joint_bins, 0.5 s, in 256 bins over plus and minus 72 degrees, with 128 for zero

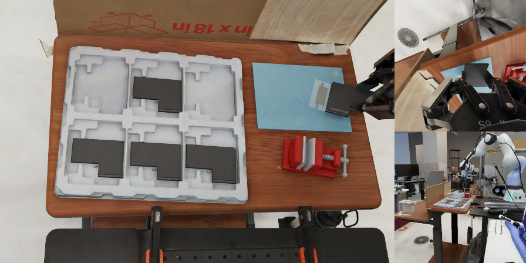R joints -45 36 13 -108 15 139 -113, 547 -283 57, 11 29 -95, -92 39 1, 44. Camera 148 200 851, 38 -19 -91, -9 -98 16

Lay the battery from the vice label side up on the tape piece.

119 138 133 137 136 119 119 10
